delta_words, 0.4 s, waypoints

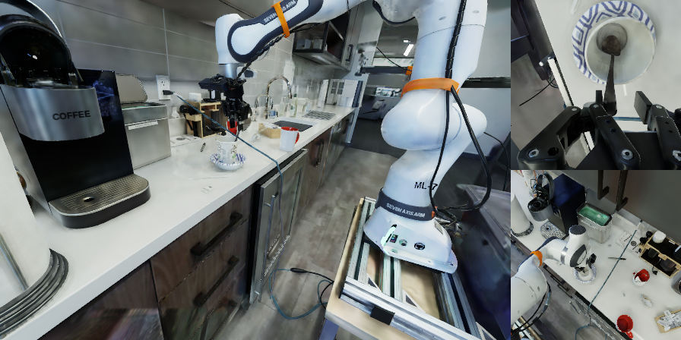R -61 174 792, 12 99 8, -71 3 71, 42. Camera 334, 3 41 91, 100 -7 0

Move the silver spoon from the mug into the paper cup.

R up 1 near 2 tipaway 0 close 1
